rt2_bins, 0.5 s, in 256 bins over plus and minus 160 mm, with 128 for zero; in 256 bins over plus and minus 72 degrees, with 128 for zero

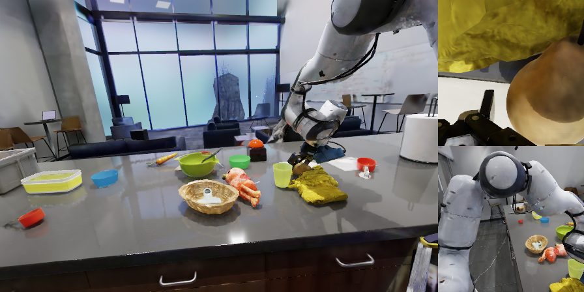R 502 -400 30, 47 -16 -87, 33 94 0, 84. Camera 107 413 387, 74 -62 -26, -66 -75 -7

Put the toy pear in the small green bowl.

0 128 128 129 128 128 128 162
